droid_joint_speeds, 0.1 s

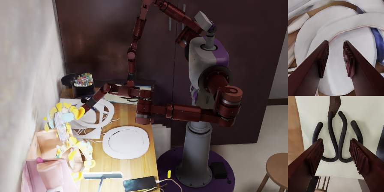R joints 33 85 86 107 4 15 1, 386 -324 38, 1 1 -100, -18 -98 -1, 40. L joints -4 103 33 -55 -80 34 -52, 703 -123 74, 54 -35 -77, -53 -85 1, 21. Camera 501 1496 1272, -9 -82 -56, -99 11 0

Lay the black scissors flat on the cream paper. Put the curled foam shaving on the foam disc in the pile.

[0.04, 0.01, 0.00, 0.01, 0.00, 0.04, 0.00, 0.57, 0.00, 0.00, 0.00, 0.00, 0.00, 0.00, 0.00, 0.77]
